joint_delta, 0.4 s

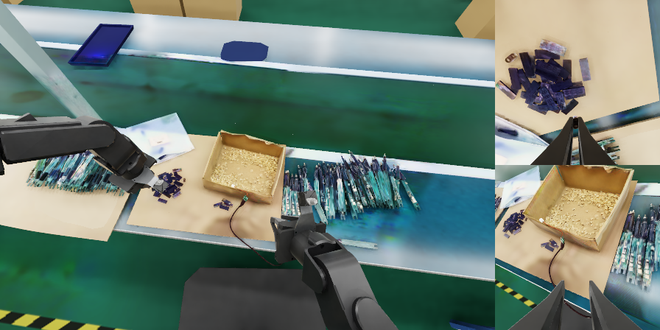R joints 22 12 35 -121 -12 -23 43, 352 -44 130, 64 37 -67, 24 -93 -28, 26. L joints 61 -48 -102 83 4 -52 -18, 470 310 54, 1 -1 -100, -88 48 -1, 5. Torso joints 27. Base. Camera 218 27 620, 49 0 -87, 2 -100 0

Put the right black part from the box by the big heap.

R500500500500500500500501 L471507508474470506519497
